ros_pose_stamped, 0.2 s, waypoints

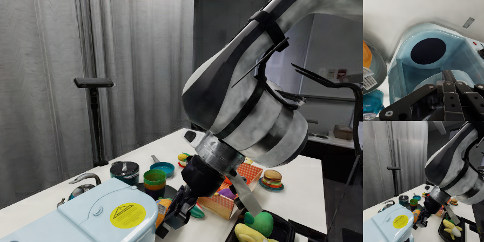R 538 174 161, 36 44 -82, -49 84 23, 0. Camera 333 416 481, 55 -79 -27, -82 -58 3
pose: {position: {x: 0.5380, y: 0.1739, z: 0.1613}, orientation: {x: -0.216, y: 0.930, z: 0.180, w: 0.235}}
gripper: {position: 0.0001}

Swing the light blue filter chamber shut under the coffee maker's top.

pose: {position: {x: 0.5404, y: 0.1809, z: 0.1610}, orientation: {x: -0.216, y: 0.930, z: 0.180, w: 0.237}}
